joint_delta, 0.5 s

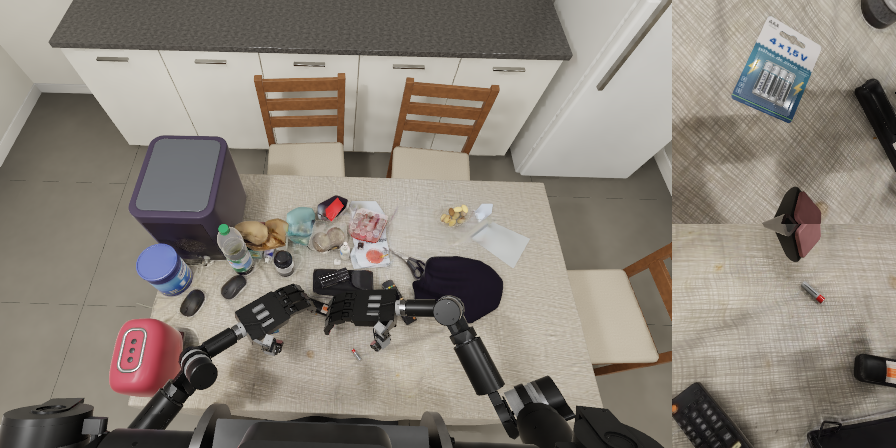R joints 126 -82 -121 -72 -96 -66 123, 342 -109 107, -77 51 -39, 62 42 -67, 113, tips -36 85 166, 54 205 223, 49 232 198, 53 252 166. L joints 76 71 125 92 113 24 47, 352 166 85, -35 -80 -49, -87 9 48, 115, tips -32 -93 163, 49 -213 208, 42 -241 185, 42 -259 153. Camera 79 -17 1371, 47 1 -88, 3 -100 0

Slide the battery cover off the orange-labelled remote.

R500500500500500500500499t500500500i500500500m500500500r500500500 L510512498494511488503499t500500500i500500500m500500500r499500500
